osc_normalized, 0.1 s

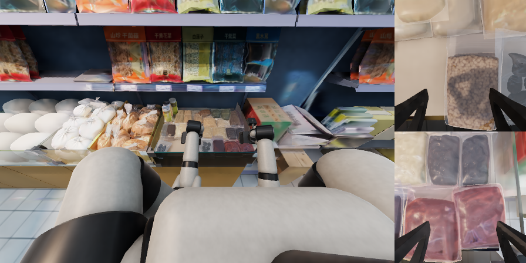R 511 -242 122, 58 -1 -82, -1 -100 0, 75. L 522 98 81, 41 5 -91, -5 -100 -7, 71. Base. Camera 65 61 644, 70 0 -72, 0 -100 0

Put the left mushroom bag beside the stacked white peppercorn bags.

[0.004, 0.000, 0.013, -0.002, -0.005, 0.002, -0.66, -0.009, 0.072, -0.005, 0.013, 0.002, -0.011, -0.61, 0.000, 0.000, 0.000]
